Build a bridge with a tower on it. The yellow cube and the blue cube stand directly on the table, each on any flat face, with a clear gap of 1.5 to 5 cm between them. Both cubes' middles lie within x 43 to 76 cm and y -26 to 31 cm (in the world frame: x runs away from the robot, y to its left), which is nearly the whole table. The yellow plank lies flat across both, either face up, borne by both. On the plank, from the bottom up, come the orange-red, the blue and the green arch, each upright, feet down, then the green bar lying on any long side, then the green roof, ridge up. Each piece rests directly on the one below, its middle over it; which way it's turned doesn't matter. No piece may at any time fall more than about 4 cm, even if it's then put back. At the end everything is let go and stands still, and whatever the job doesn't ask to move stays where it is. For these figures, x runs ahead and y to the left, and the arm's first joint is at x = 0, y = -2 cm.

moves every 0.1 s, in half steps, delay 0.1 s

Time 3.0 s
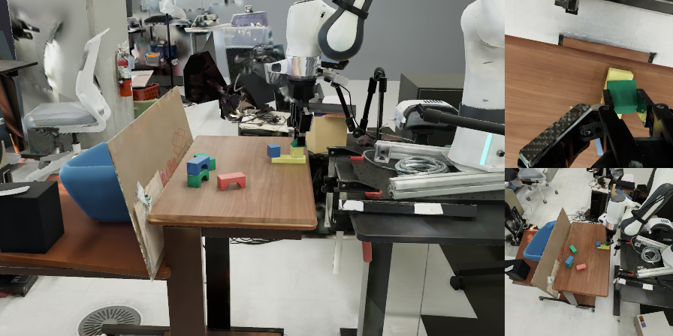C520 R532597557500600500515500401029e607444544

R498502500500500500471
R498488500500500500471
R498474500
R464456498500498500490
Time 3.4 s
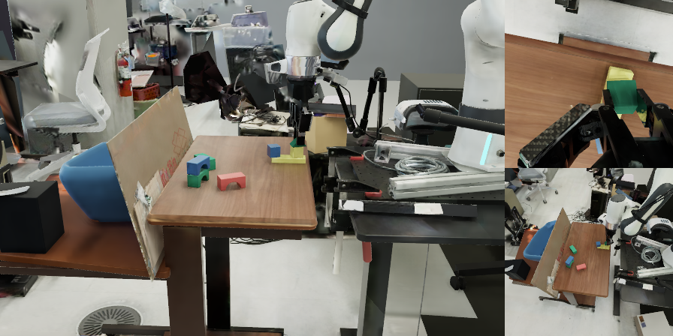C520 R531596557500600500515500401029e607444544

R430448495500494500490
R388466495500492498490
R374486494500490496490
R378530494498492498490
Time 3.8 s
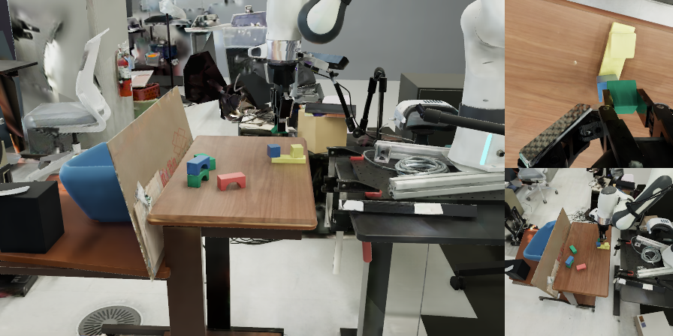C520 R515587556499600500519501402029e604446543

R394558493498494498490
R438580498
R466578500500498500490
R492550499
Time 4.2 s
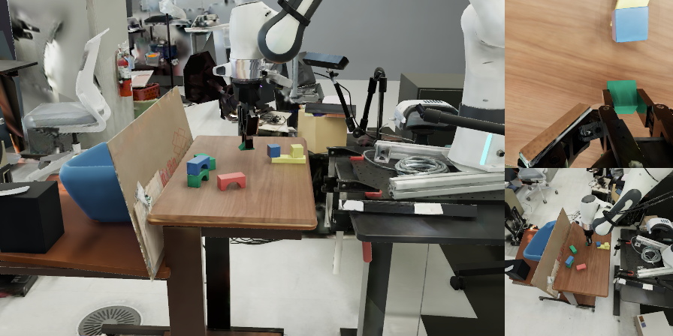C520 R497600555501600500523500403029e587458543

R498528500
R498506500
hold
hold
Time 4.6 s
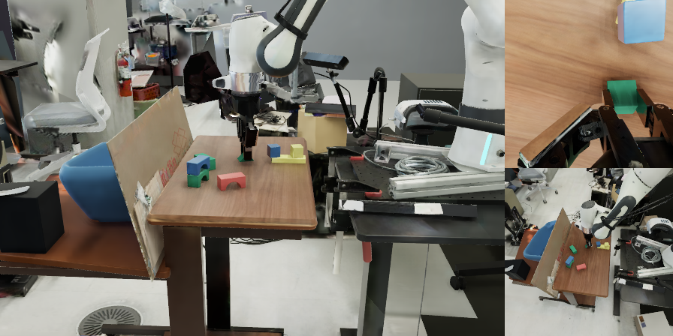C520 R497606555500600500523500403029e583462544

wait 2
R502504500
R502508500
R502512500
R500510500
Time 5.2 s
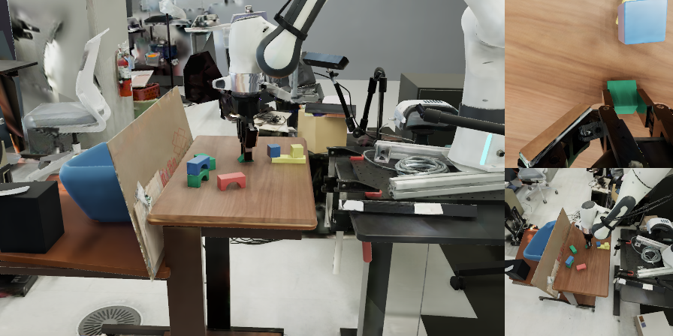C520 R497607555501600500523499403029e583462544

R498508498
R498508500
R498510500
R500500500
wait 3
R500500500500500500525
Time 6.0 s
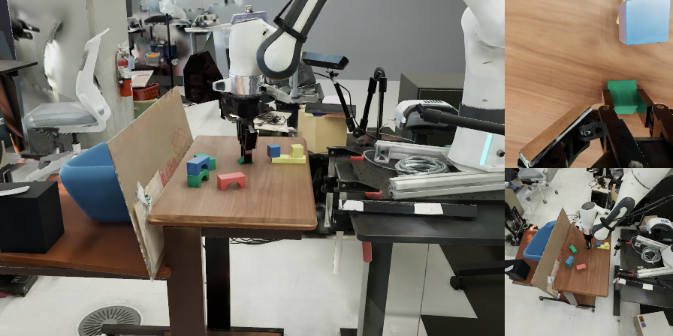C520 R497608555501600500523499403029e582463544

R500500500500500500525
R500488500500500500525
R500476500500500500518
R510444501500500500508
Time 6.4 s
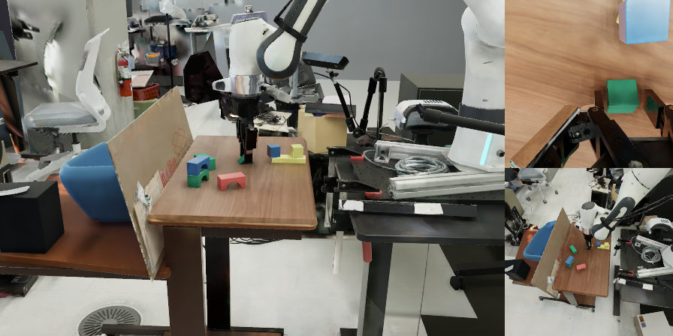C520 R496607555500600500523500403050e583461544

R522422501
R566420504500504500500
R602434507502508498500
R622466508502508500500
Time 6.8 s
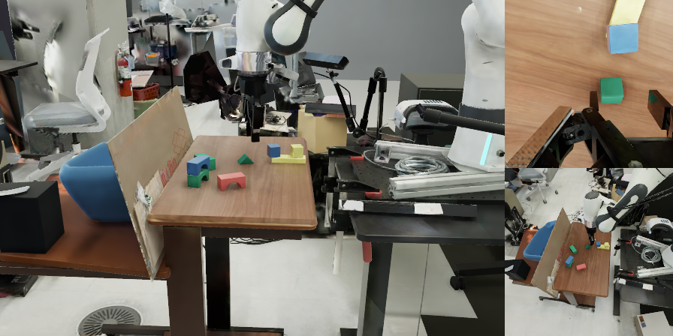C520 R501594555500600499522499403054e592454544

R616482508502508502500
R594504508502508502500
R578512507502506500500
R542514503
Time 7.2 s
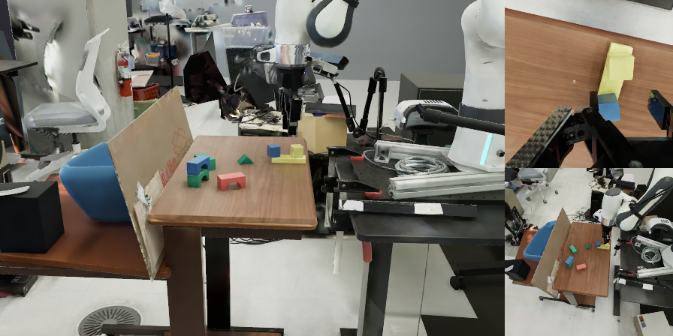C520 R526590557500600500516500401054e609443544

R522514501
R504506502
R502504502
hold
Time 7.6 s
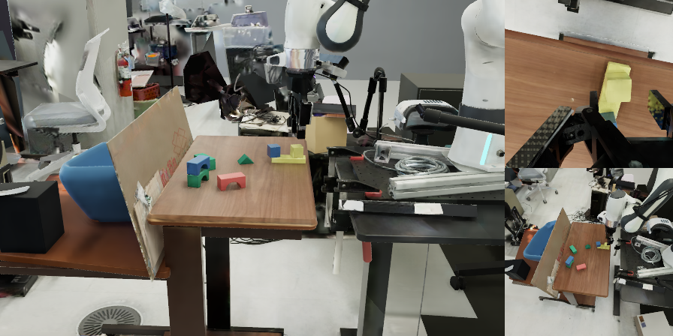C520 R531592557500600500515500401054e610443544

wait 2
R500512502
R500526500
R498544498
R496552496
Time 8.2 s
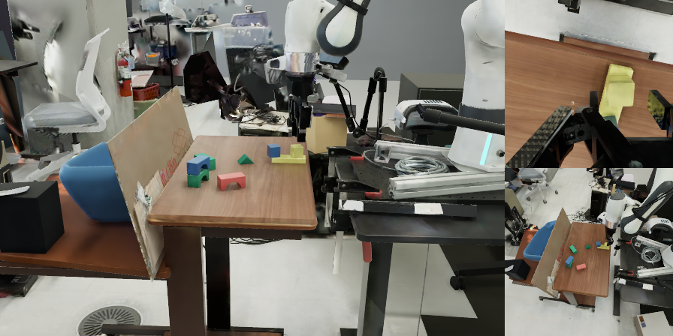C520 R531596557501600500515500401054e608444544

R496538498500500502460
R496522500500500502460
R498504500498500500460
R500502498498500500460
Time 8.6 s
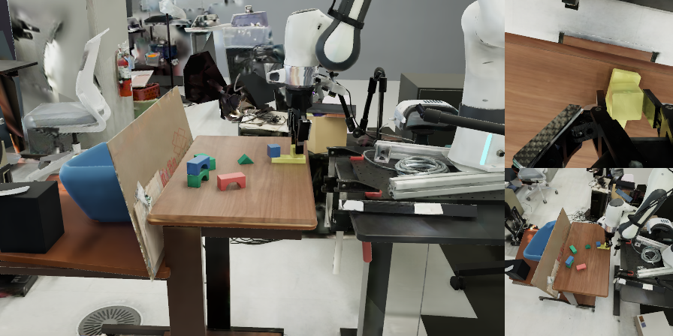C520 R530602557500600500515500401036e601447544

R500500498500500500469
R500502498500500500471
R500500498500500500471
R502500498500500500471
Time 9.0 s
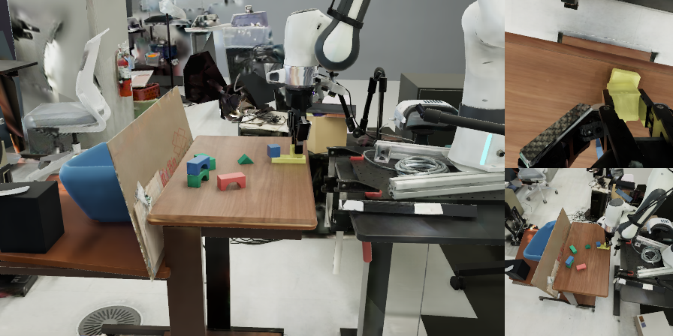C520 R530602557500600500516500401028e602447544

hold
R502486498
R500470498
R490452463500498500490
R483444429500494498490
R473472386500492498490
